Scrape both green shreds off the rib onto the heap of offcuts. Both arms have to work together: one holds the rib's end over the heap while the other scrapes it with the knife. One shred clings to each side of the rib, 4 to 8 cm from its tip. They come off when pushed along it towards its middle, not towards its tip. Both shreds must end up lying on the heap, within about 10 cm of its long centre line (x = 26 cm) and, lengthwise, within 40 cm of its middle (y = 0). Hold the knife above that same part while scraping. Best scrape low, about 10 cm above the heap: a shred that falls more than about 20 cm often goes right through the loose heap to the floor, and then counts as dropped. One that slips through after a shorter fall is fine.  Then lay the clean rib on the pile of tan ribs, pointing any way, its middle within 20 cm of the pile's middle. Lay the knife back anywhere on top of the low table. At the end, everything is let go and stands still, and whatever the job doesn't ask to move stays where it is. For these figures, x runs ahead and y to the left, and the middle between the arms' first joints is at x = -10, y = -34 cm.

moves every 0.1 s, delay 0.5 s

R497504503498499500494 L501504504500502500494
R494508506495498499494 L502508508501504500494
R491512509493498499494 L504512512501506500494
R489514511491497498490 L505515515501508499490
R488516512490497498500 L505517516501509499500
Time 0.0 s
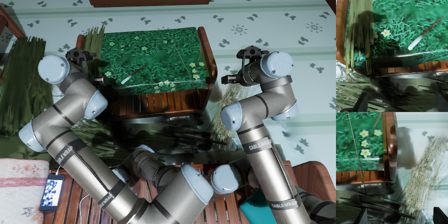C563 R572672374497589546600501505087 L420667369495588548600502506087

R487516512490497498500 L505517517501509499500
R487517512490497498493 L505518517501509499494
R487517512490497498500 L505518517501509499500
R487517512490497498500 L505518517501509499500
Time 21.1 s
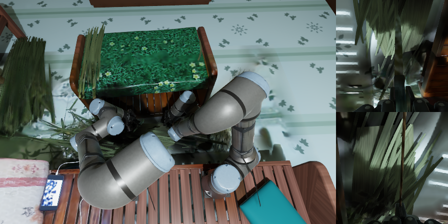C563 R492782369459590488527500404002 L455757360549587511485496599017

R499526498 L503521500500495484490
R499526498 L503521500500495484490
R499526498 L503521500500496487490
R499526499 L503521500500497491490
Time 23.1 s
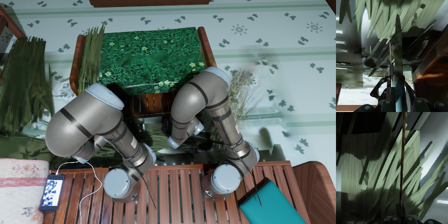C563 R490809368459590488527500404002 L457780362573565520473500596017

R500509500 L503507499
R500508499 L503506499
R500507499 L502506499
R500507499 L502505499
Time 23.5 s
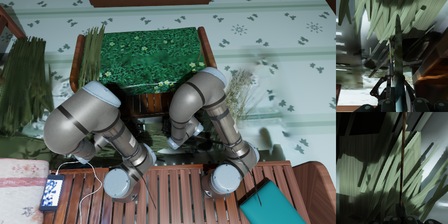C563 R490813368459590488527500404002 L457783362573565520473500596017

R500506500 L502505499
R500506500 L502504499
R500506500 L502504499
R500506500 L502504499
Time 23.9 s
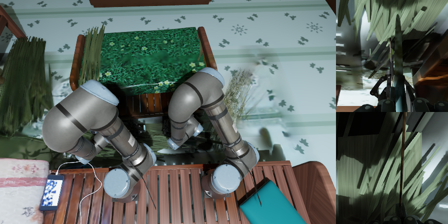C563 R490814368459590488527500404002 L458784362573565520473500596017

R500506499 L502504499
R501506499 L502504499
R501506499 L502504499
R501506499 L502504499
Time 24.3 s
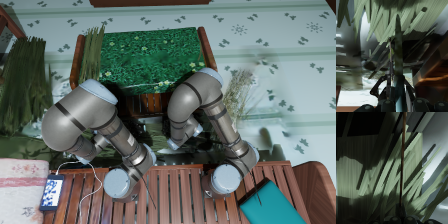C563 R490815368459590488527500404002 L458785362573565520473500596017

R500505500 L502504499
R500505500 L502503499
R500504500 L502503499
R500503500 L502502499
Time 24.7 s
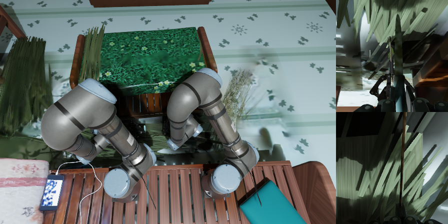C563 R490817368459590488527500404002 L458786362573565520473500596017

R501502500 L502501499
R501502499 L502501499
hold
hold
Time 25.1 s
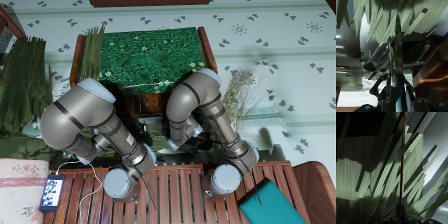C563 R490818368459590488527500404002 L458787362573565520473500596017

hold
hold
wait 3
L505499501
L511498501
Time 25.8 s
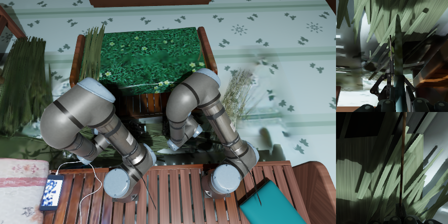C563 R490818368459590488527500404002 L459787362573565520473500596017

L517498500
L521498499
L523498499
L524499499
L524499500
L524500502
L524500503
L524500505
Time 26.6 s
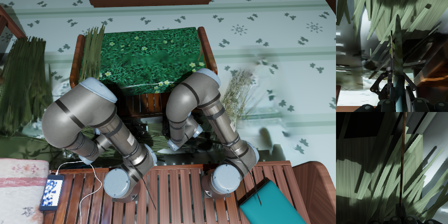C563 R490818367459590488527500404002 L462787362573565520473500596017

L524500505
L524500506
L516500508
L508500510
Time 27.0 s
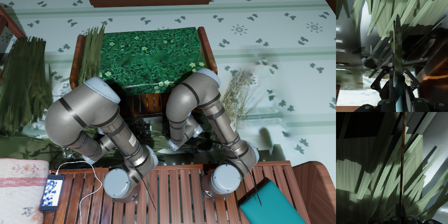C563 R490818367459590488527500404002 L468787362573565520473500596017

L497500507
L487500504
L482500500
L478500497
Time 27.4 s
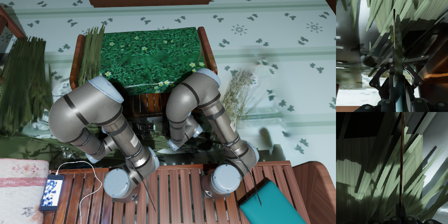C563 R490818367459591488527500404002 L474787364573565520473500596018

L476500495
L475500495
L475500494
L475499495
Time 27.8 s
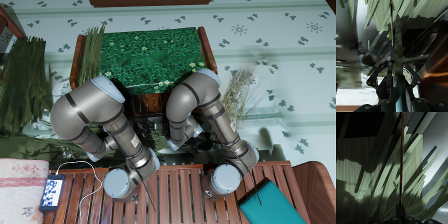C563 R490818367459590488527500404002 L474787365573565520473501596018

L475499495
L475499494
L475500494
L475500493
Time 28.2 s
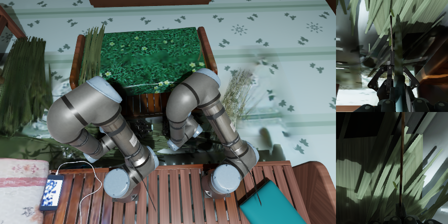C563 R490818367459590488527500404002 L469787364573565520473501596018

L481500489
L487500484
L494500481
L501500478
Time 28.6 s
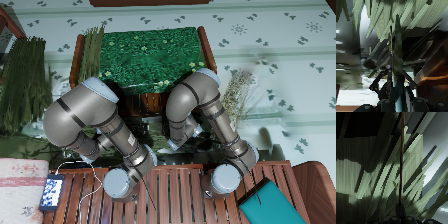C563 R490818367459590488527500404002 L463787362573565520473501596018

L508500484
L514500490
L518500497
L520500502
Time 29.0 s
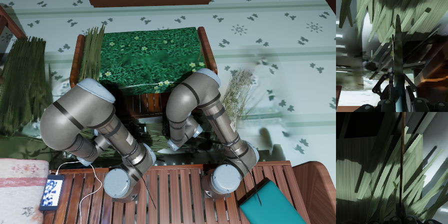C563 R490818367459590488527500404002 L459787360573565520473500596018

L521499506
L521500509
L521500510
L522500511
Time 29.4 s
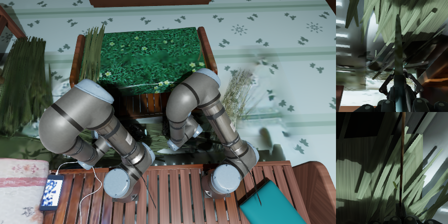C563 R490818367459590488527500404002 L460787356573565520473500596018

L523500509
L523500508
L523500507
L524500507
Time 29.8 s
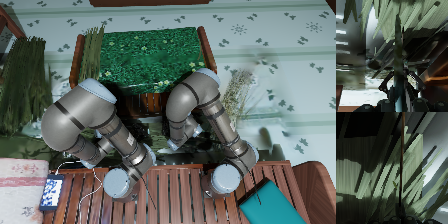C563 R490818367459590488527500404002 L465787357573565520473500596018

L524499507
L524499506
L524499506
L524500506
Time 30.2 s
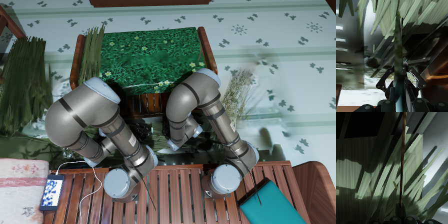C563 R490818367459590488527500404002 L470787359573565520473500596018

L521500502
L517500498
L496484488
L476469479
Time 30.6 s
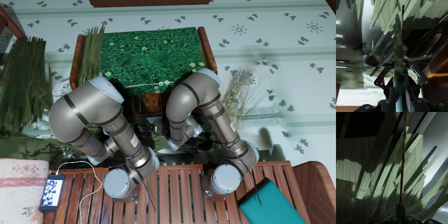C563 R490818367459590488527500404002 L476787361573565520473500596018

L459454472
L448445467
L458456473
L471468480
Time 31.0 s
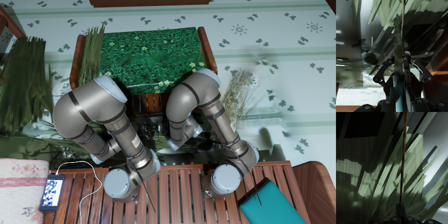C563 R490818367459590488527500404002 L481787362573565520473500596018

L484481488
L492490494
L496496498
L497498499
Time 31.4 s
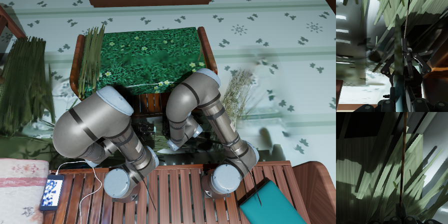C563 R490818367459590488527500404002 L475779357573565520473500596018

hold
hold
hold
hold
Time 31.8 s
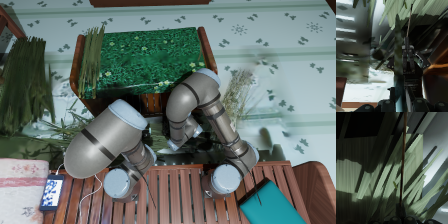C563 R490818367459590488527500404002 L468772352573565520473500596018

hold
hold
R506500501 L501496501500502504490
R512500501501499500498 L500490502500503508490
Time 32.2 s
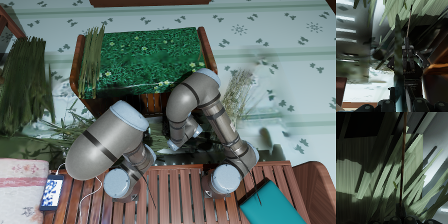C563 R490818367459590488527500404002 L468771352573565520473500596018

R517500501 L499485502500505512490
R521500501502498501498 L498482502500505514490
R523500501502498501498 L498480502500506516490
R524500501502497501498 L498479503500506516490
R524501501 L498479503500506517490
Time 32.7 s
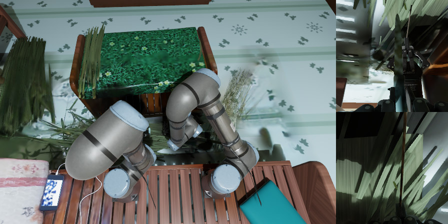C563 R490818368459590488527500404002 L467771352573566520473500596018

R525501501 L498479503500506517490
R525501501501498500498 L498479503500506517490
R525501501501498500498 L498478502499506517490
R525501500501498501498 L497478502499506517490
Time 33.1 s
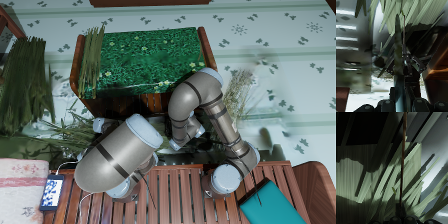C563 R495818368459590489528501404002 L467767353566574517478498597018

R525500501501497501498 L497478502500506517490
R524500501501497501498 L497478503500506517490
R525500501501497501498 L497478503500506517490
R524500501 L498478503500506517490
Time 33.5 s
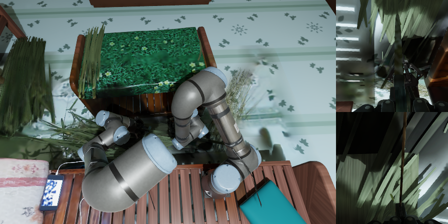C563 R500819368459590489530502405002 L467763353557581513483496598018

R524500501502498501498 L497478503500506517490
R524500501 L497478503500506517490
R524500501502498501498 L497478503500506517490
R525500501 L497478503500506518490
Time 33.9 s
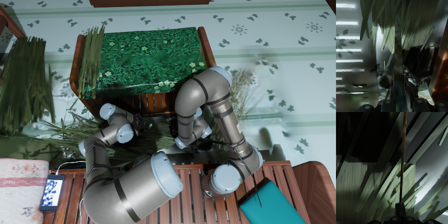C563 R507819369459590489532503405002 L466757354544589510489495599018

R525500501501498500498 L497478503500506518490
R525500501501497500498 L497478503500506518490
R525500501 L497477503500506517490
R524500501502497501498 L497477503500506517490
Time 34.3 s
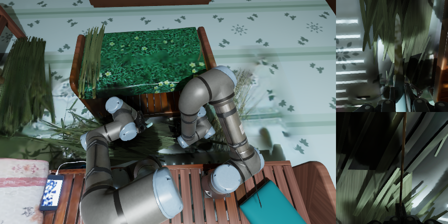C563 R513819369458590489534504406002 L465752355531595507495494600018

R524500501502498501498 L497478504500506517490
R524500501 L497478504499506517490
R525500501501498501498 L496478504499506517490
R525500501501498501498 L496478505499506518490
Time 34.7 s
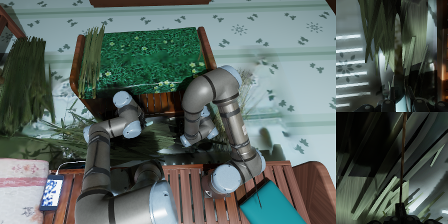C563 R518819369458590489535505407002 L465748355518598505500494600018

R525500501501497501498 L496478505500506518490
R525500501501497500498 L496478506500506518490
R524500501502497500498 L495478506500506518490
R524500502 L495479506501507515490
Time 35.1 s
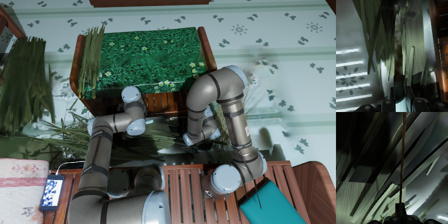C563 R524819370458590489537506407002 L464742356505600504506495600018

R524500502 L495479507502509513490
R525500501502498501498 L495479507502510511490
R525500501 L496479508503511510490
R519499501 L497484506502509507490
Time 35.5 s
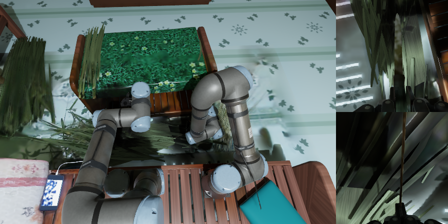C563 R531820370458590489539507408002 L463737358488599504513498599018

R519499501501498501498 L496484506502509506490
R519499502 L496484507503509506490
R521499502501498501498 L495482508503510507490
R523500502501498500498 L495481509504511507490
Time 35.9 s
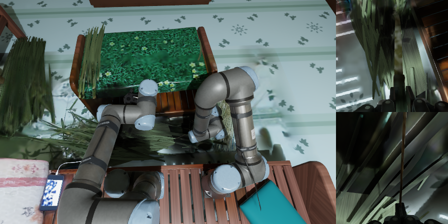C563 R536820370458590489541508409002 L462732359477597506519499598018

R518500502 L496485507503509506490
R518500502501498500498 L496484507503509506490
R519500502502498500498 L496484508503509506490
R521500502 L495483509503510506490
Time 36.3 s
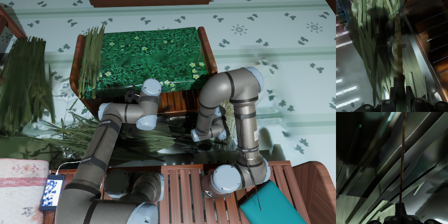C563 R541820371457590489542509410002 L461728361472595509527498596018

R523500502502498501498 L495482510504511507490
R518499502 L496485508503509505490
R519499502 L496485509503509506490
R519499502501498501498 L495485510503509506490
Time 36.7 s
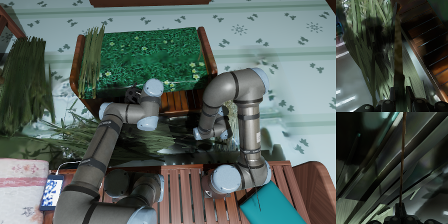C563 R546820371457590489543510410002 L460724363468594514535498594018

R521500502 L495484511503511507490
R523500502502497501498 L494483512504512507490
R518500502 L496487509503509506490
R518500502 L496487510503510506490
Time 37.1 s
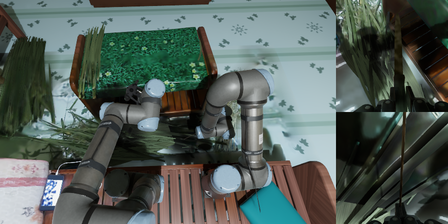C563 R551820371457590490545511411002 L459720365464591520543497590018

R519500502 L496489511503510507490
R521500502501498500498 L495488513503511507490
R523500502 L495487515504512508490
R518499502 L496491511503510506490
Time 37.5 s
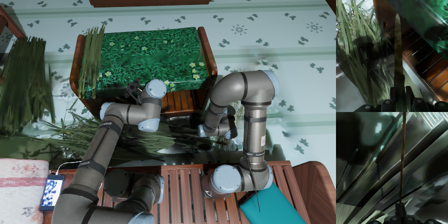C563 R556820371457589489546512412002 L457717368461589525550497586018

R519500503501498500498 L496492512502509505490
R519500503 L496493514502509504490
R521500504502498501498 L496493516501509503490
R523500504502498501498 L495493518501510502490
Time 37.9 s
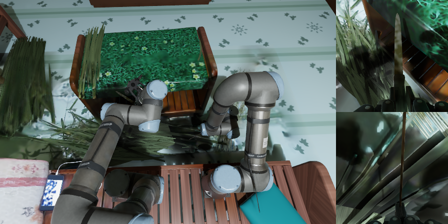C563 R560821372456589490547513413002 L456713371459586531558498582018

R524501504502498501498 L496493519501510502490
R525501504502497501498 L496493519501511502490
R525501505502497501498 L496494520501510501490
R525501506502497500498 L497495521500510501490
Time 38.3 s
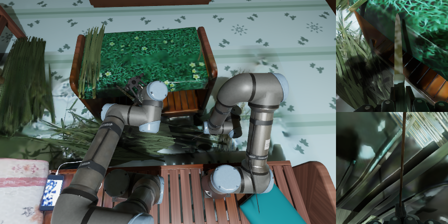C563 R565821372456589489549513414002 L456711374458583536564499577018

R524501507502496500498 L497497521500509501490
R524501507502496501498 L497498522500509500490
R524502507502496501498 L497498522500509500490
R525502507502496501498 L497499522500509500490
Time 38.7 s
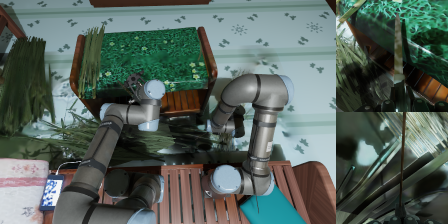C563 R571821373456589490550515415002 L455710379460582540571500571018

R525502507501496501498 L497499522500509500490
R524503507501494501498 L497499522500509500490
R524504507501493502498 L498500522500509500490
R523504508501491502498 L498500522500509500490
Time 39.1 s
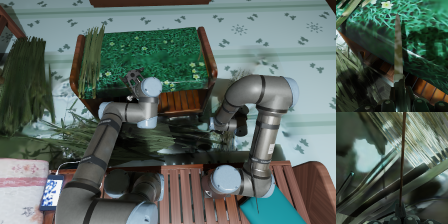C563 R576821374456589490553516417002 L454709384463582544576500565018

R523504508502491503498 L498501522500508500490
R523504509502490503498 L498501522500508500490
R523504509502490503498 L498501521500508500490
R523504509502490503498 L498501521500508500490
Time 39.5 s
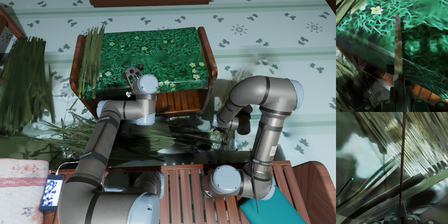C563 R582822376455589489556518419002 L453709389466582546581500559018

R523504510501490502498 L498501521500509500490
R522505510501490502498 L498501522500509500490
R522505511501490502498 L498501522500509500490
R522505511501490503498 L498501522500508500490
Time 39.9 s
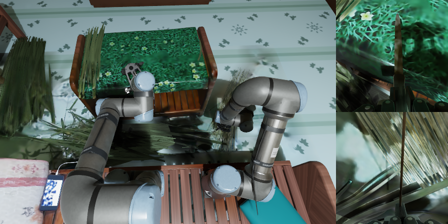C563 R588823379454588487561520423002 L452709394469582549585500553018

R522505511501490503498 L498501522500508500490
R522505511502490503498 L498501522500508500490
R522505511502490503498 L498501522500508500490
R521505512502489503498 L497501522500509500490
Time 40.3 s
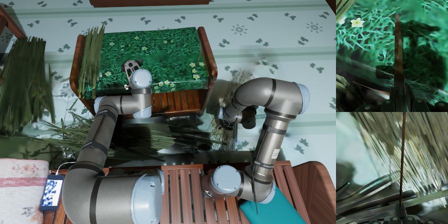C563 R593824381454587484567522429002 L452709400473582551588500547018

R521505512502489503498 L497501522500509500490
R521506512501490503498 L497501522500509500490
R521506512501490502498 L498501522500509500490
R521506512501490502498 L498503521500509500490
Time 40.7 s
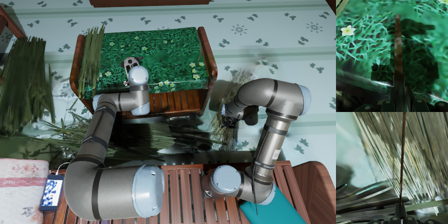C563 R598825384453586481572525435002 L451710405477582553591500541018

R521507512501490502498 L498504521500509500490
R521508512502489503498 L498505521500509500490
R520508512502489503498 L498506521500509500490
R520508512502489503498 L498506521500509500490
